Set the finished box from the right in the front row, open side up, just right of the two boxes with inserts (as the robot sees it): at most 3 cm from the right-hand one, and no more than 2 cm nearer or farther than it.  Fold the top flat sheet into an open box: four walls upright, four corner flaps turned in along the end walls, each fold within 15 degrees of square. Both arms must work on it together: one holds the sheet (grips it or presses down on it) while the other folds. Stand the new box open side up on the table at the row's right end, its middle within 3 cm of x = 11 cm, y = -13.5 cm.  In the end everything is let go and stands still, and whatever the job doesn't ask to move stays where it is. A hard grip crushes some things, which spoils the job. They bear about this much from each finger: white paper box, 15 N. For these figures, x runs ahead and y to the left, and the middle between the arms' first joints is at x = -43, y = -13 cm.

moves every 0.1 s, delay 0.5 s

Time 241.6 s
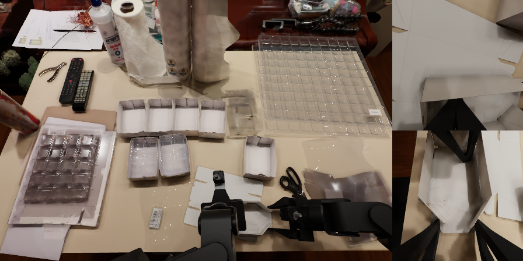C564 R551658261430572504505499600044e638597213 L524659267524593526597475502000e449619225

R490500496 L498506496
R492500496 L498506496
R495500496 L498506496
R503495496 L498506496
R511490495 L498506496
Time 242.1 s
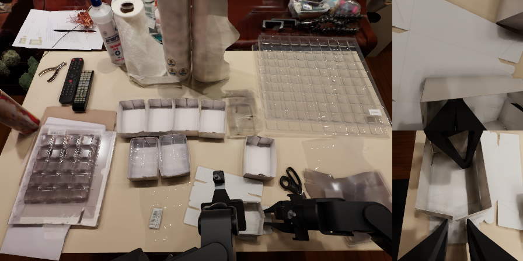C564 R548657262430571504505499600025e636598214 L524659267524593526597475502000e449619225

R510491497 L498506496
R509496500 L498506496
R502498500 L498506496
R500498500 L498506496
R499498500 L498506496
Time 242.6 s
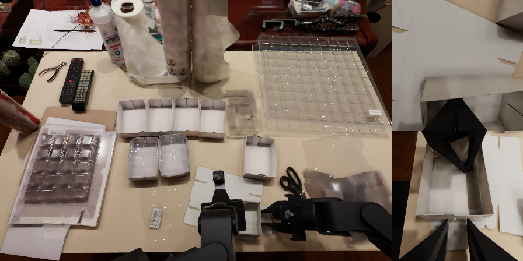C564 R546657261429570503505500600025e636598215 L524659267524593526597475502000e449619225

R499498500 L498506496
R500498501 L498506496
R500498501 L498506496
L498506496
L498506496
L498506496
L498506496
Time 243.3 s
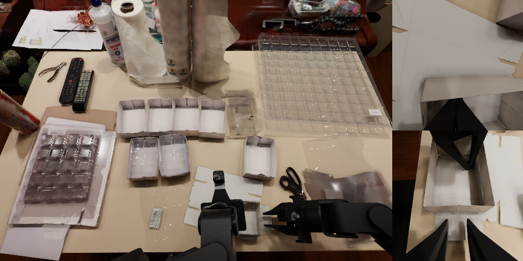C564 R548656260429571503505500600025e637597214 L524659267524593526597475502000e449619225

L498506496
L498506496
L498506496
R503496500498507498505 L498506496
R505492500495515496505 L498506496
R506490496494516495509 L498506496
R505491492494516496507 L498506496
R503488495495516496510 L498506496
R504487495494516496507 L498506496
R502488495494516497509 L498506496
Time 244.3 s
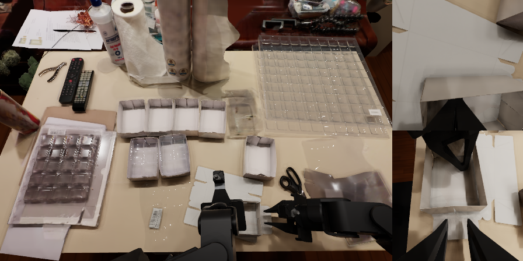C564 R549654262431572507512502599027e638596213 L524659267524593526597475502000e449619225

R503488496495516497507 L498506496
R501490496495516498509 L498506496
R499491497495516498506 L498506496
R495493498494516499507 L498506496
R490494499494517500505 L498506496
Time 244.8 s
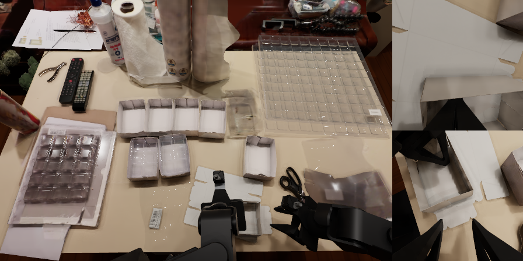C564 R553650261444581518544510589041e642596208 L524659267524593526597475502000e449619225

R485495500495517501507e481526498 L498506496
R485496499495516502505e479527499 L498506496
R487497500494517502507 L498506496
R489496501495517500505 L498506496
R488496501495517501507 L498506496
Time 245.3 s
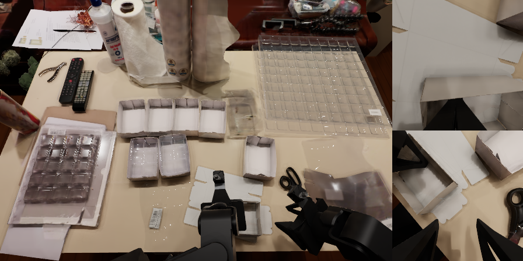C564 R557646262458587526571514569053e641599205 L524659267524593526597475502000e449619225

R486496501495516501505 L498506496
R488497502494517500507e480507520 L498506496
R487497502494516500505e481500526 L498506496
R488500503496513499506 L498506496
R487506502496513500500 L498506496
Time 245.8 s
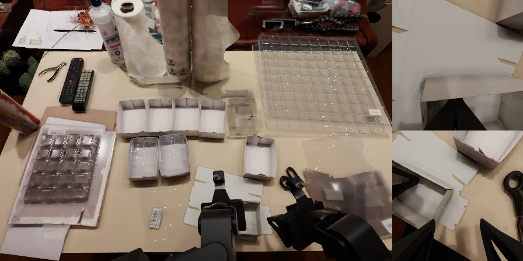C564 R554645262469591528590518540062e632608207 L524659267524593526597474502000e449619225

R489519500496509500500e485504511 L498506496
R493524502498505499500e492502507 L498506496
R498523501498503498500 L498506496
R499519501498503499500 L498506496
R498517499498502500493 L498506496
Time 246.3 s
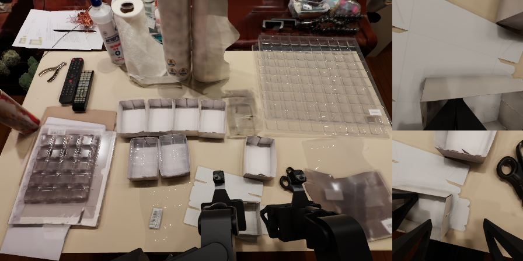C564 R551644263479594528598519509071e624611215 L524659267524593526597474502000e449619225

R498516497498501501493 L498506496
R500514497e501501498 L498506496
R500510499e501499501 L498506496
R501508500 L498506496
R501508502 L498506496
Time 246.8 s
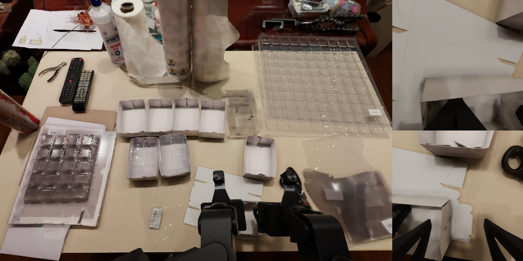C564 R549652265482594528598518501071e620612217 L524659267524593526597474502000e449619225

R501508500 L498506496
R500508499 L498506496
R499509499 L498506496
R500508498 L498506496
R500507497 L498506496
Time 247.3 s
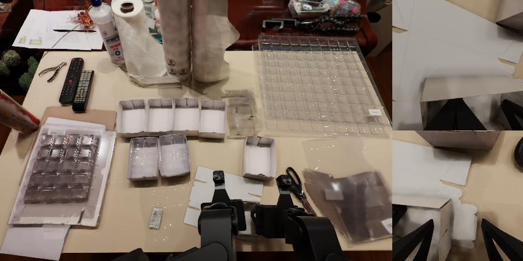C564 R548656264481594527598520501065e619614216 L524659267524593526597474502000e449619225

R500506497 L498506496
R500505498 L498506496
R500505497 L498506496
R499505497 L498506496
R500504498 L498506496
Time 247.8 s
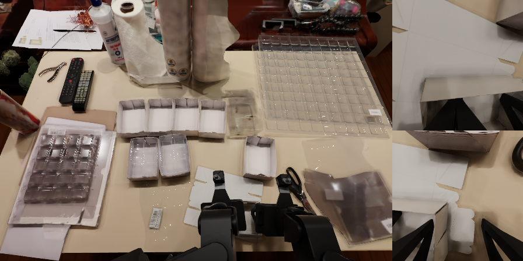C564 R549657265482594528598519501065e619614216 L524659267524593526597474502000e449619225

R500503499 L498506496
R500503499 L498506496
R500503499 L498506496
R500503499 L498506496
R500503499 L498506496
R500503499 L498506496
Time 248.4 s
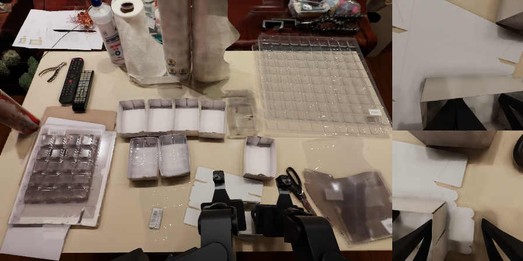C564 R549658264482595527598519500065e620614215 L524659267524593526597474502000e449619225

R500503499 L498506496
R500503499 L498506496
R500503499 L498506496
R500503499 L498506496
R498500500503501503500 L498506496
R496497501506502506500 L498506496
R500500500500500500500 L498506496
R500500500500500500500 L498506496
R498499505503499499500 L498506496
R501502501 L498506496
R500502498 L498506496
R501503497 L498506496
R501502498 L498506496
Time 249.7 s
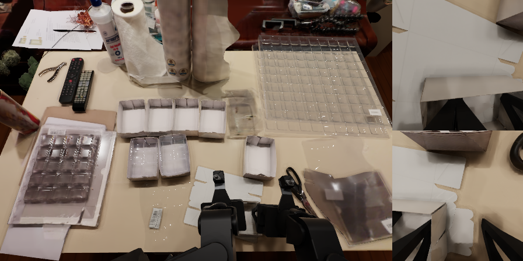C564 R549658265480593530598521499065e620616212 L524659267524593526597474502000e449619225

R501502498 L498506496
R501502498e505490510 L498506496
R501502498e509479520 L498506496
R499503497499497498500e509473527 L498506496
R501502498500497498500e508472526 L498506496
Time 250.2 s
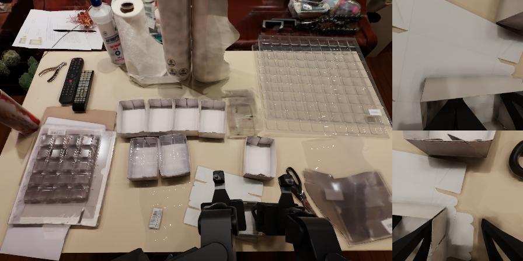C564 R549658266480592533598521500065e620615213 L524659267524593526597474502000e449619225

R502503498500497497500e505480518 L498506496
R501502498500497497500 L498506496
R501502497 L498506496
R502502498 L498506496
R501502498 L498506496
R501502498 L498506496
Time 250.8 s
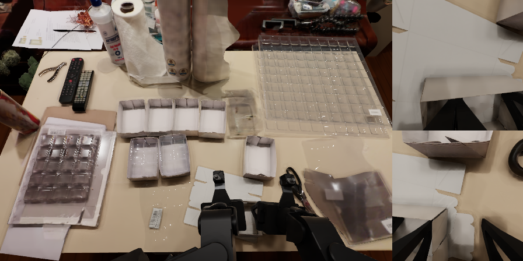C564 R549658267478592532597523499065e623606221 L524659267524593526597474502000e449619225

R501502498 L498506496
R502502498 L498506496
R501502498 L498506496
R501502498 L498506496
R501502498 L498506496
R501502498 L498506496
R501502498 L498506496
R501502498 L498506496
R499501494499499501500 L498506496
R497500491498498502500 L498506496
R494501491498498502500 L498506496
R491501492 L498506496
R490502492 L498506496
R486501492 L498506496
R487499492498498502500 L498506496
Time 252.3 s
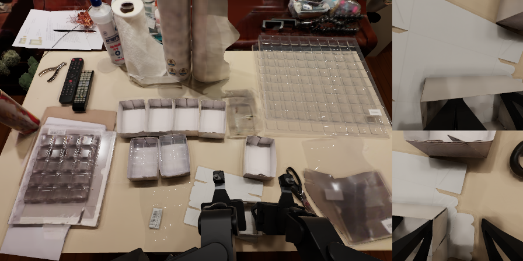C564 R549658267479592532597523500065e624605223 L524659267524593526597474502000e449619225

R486497492498497502500 L498506496
R488494493499497501500 L498506496
R490491494 L498506496
R488488495500497502500 L498506496
R489486498501497503500 L498506496
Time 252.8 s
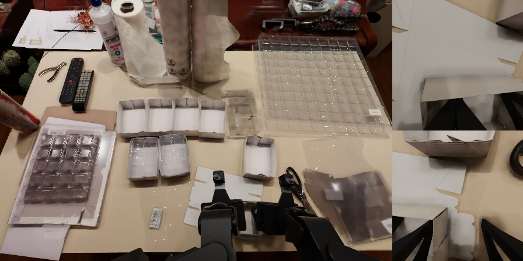C564 R549658266479592532597523498065e623605223 L524659267524593526597474502000e449619225

R488483501502497505490 L498506496
R487481502502498507490 L498506496
R486481501502497509482 L498506496
R483481500503497511488 L499506495
R485486497502497508492 L499506495
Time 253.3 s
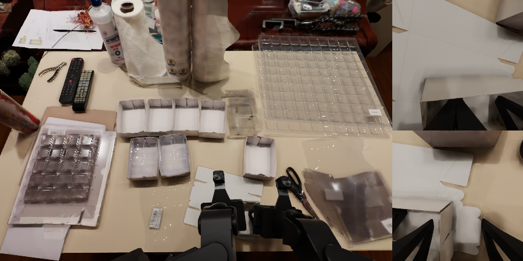C564 R547658264478593529597523498065e622605223 L524659267524593526597474502000e449619225

R493492498501499504500 L499506495
R496492502 L499506495
R497493501 L499506495
R497494501 L499506495
R497493501 L499506495
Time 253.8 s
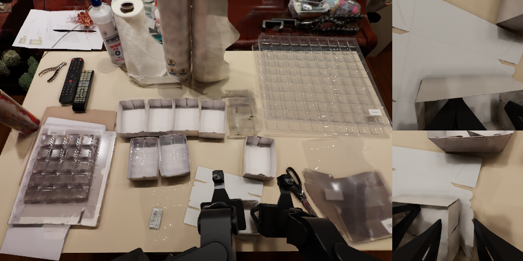C564 R544654264470591529595532499043e623606221 L524659268524593527597474502000e449619225

R497494501 L499506495
R498496501 L499506495
R499497501 L499506495
R500498501 L499506495
L499506495
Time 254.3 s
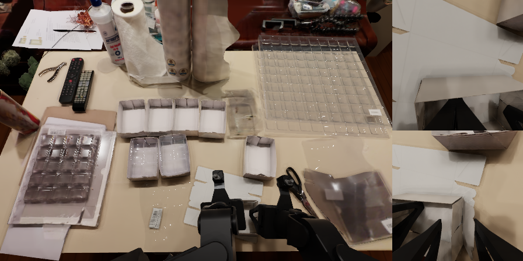C564 R543653264468590529594533499043e624607220 L524659268524593527597474502000e449620225

L499506495
L499506495
R499500501500499499500 L499506495
R498500502500499498500 L499506495
R497499504501499497493 L500502496
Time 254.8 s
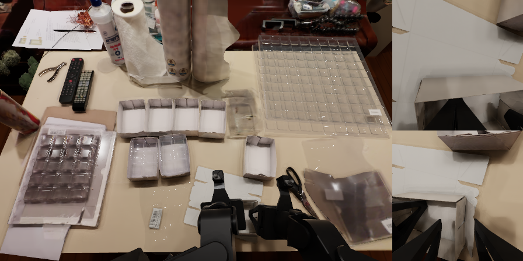C564 R543652264467590529594534500043e623606221 L524659268524593527597474502000e449619225

R495500503500499497493 L501498497
R496502502500498497492 L501492497
R497503504501499497500 L500486498
R501504501501500494490 L496472500502504501514
R502505497501500492492 L492460502503505501506
R500504495501499492500 L489453509507505501505
R500503494502498492492 L480454512508505501500
R499502494502498492492 L474461504506506502507
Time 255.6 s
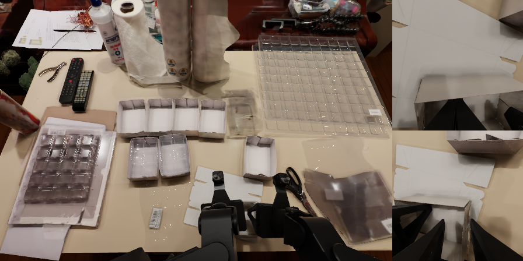C564 R541651265468590529595533502034e621605224 L524659266523594523597475504000e449619226

R499502494502498493495 L469468502506505502507
R499502497501498492489 L468470503507506502515
R500502497500498491489 L467471500506506502512e464464509
R500501501502498490500 L464472499506506503507e462460508
R501502501501499493505 L475473505507504503500
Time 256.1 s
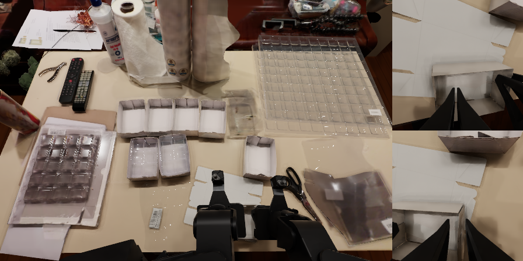C564 R543653264481593531598520500019e618603229 L520648262522596519597478499004e444610232

R500503501500499496500 L477476503506504502509
R503503502 L474479497504507502509
R502502502e499504497 L461475498505506503506
R501502502e499505496 L472479503505502502500e473469498
R501506498499500499518 L477480501505503501500e476470498
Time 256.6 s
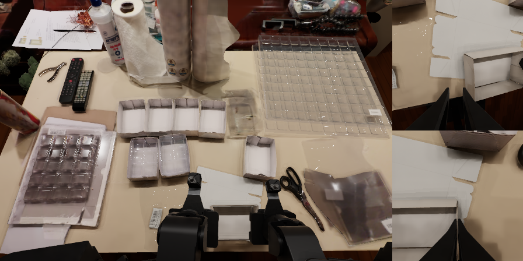C564 R543653262492594533600508502001e613600235 L504640259518596519598483492018e428599234

R500504497499500500518 L474480500506507503500
R500499500500500500511 L458484495504505504500
L471487498503503503500
R501496500500500500507 L476487498504503502500
R500492501500500501507 L475488495504506501500
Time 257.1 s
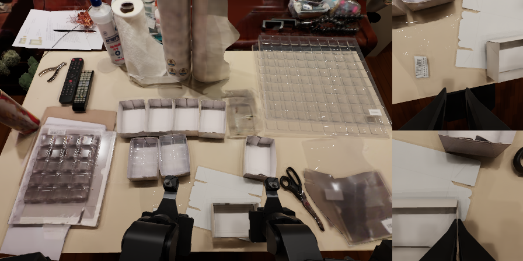C564 R543653263495594534600505502005e612599236 L492636256516597520598487485026e416590229

R500488502501500502500 L460489493503505503500
R500489502 L470490497503501503500e477477480
R501484504 L476492495503502502500
R502479505502500502500 L476491494503507502500
R501475506503499503500e506493502 L458491492503504504500
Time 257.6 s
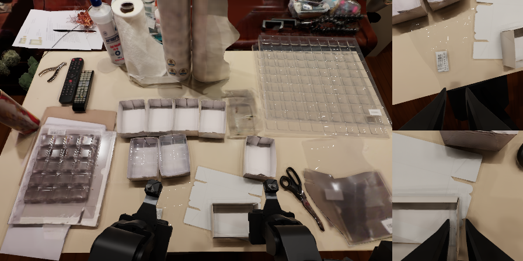C564 R543654262495595532600505502023e612600236 L479634254513597521597493475026e405582223

R503484504e505498498 L470491496503501503500
R504486503501501503500 L490493497
R504484501500501504500 L505492501
R510482516500502502505 L505492502
R516487529499503499505 L506492501
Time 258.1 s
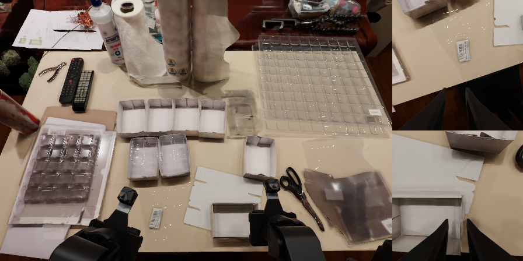C564 R542649261492595531600507503025e612598237 L464633251510597523595498468026e394573212

R521487543502506497500 L505492501
R524490544501507496505 L504493502
R524494541499506496500 L502495503
R524494542500507496500e504490504 L501496502
R525495542500507496500e502491504 L501498501
